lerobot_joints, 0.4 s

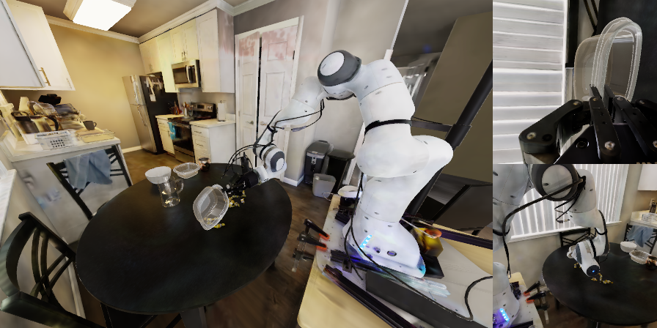R joints -42 37 33 -132 94 120 99, 545 158 174, 41 90 -17, 2 -19 -98, 10. Camera 137 582 573, 51 -75 -41, -82 -57 1
{"j1.pos": -41.5, "j2.pos": 37.1, "j3.pos": 33.4, "j4.pos": -131.9, "j5.pos": 93.9, "j6.pos": 120.3, "j7.pos": 99.0, "grip.pos": 11}

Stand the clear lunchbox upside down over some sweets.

{"j1.pos": -40.5, "j2.pos": 39.4, "j3.pos": 33.3, "j4.pos": -129.8, "j5.pos": 93.9, "j6.pos": 121.7, "j7.pos": 104.1, "grip.pos": 0}
